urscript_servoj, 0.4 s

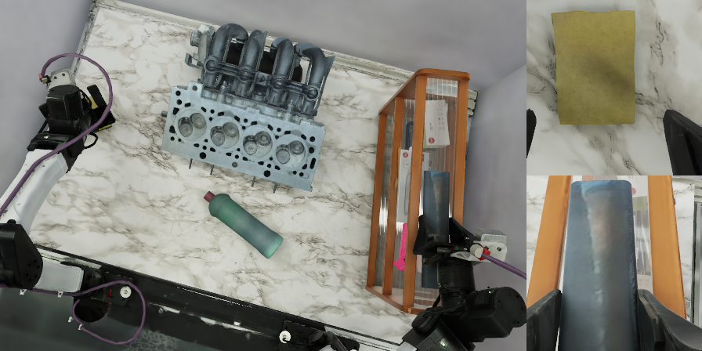R joints -36 70 66 -20 -44 -16, 349 -419 313, 94 18 -28, 18 -98 -1, 50. L joints 10 101 65 -14 -18 -21, 418 425 87, 54 42 -73, 60 -80 -1, 87. Camera 249 -94 1072, 13 4 -99, 25 -97 0
servoj([-0.6198, 1.2178, 1.1532, -0.3447, -0.7695, -0.2804]) # right
rq_move(110) # right
servoj([0.1714, 1.7691, 1.1359, -0.2412, -0.3200, -0.3626]) # left
rq_move(0) # left

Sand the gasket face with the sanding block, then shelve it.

servoj([-0.6045, 1.2497, 1.3557, -0.4867, -0.7510, -0.2478]) # right
rq_move(169) # right
